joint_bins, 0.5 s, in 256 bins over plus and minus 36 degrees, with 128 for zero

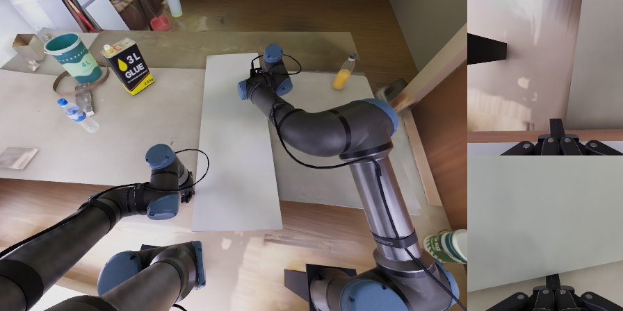R joints -65 -152 -47 -51 82 -73, 916 -63 22, 37 4 -93, 92 11 37, 1. L joints -75 -78 -151 -42 87 -81, 289 228 24, 0 -3 -100, 99 11 -1, 1. Camera 72 -6 758, 49 9 -87, 10 -99 -5

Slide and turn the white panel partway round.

128 126 131 128 130 120 0 117 131 126 128 122 109 0
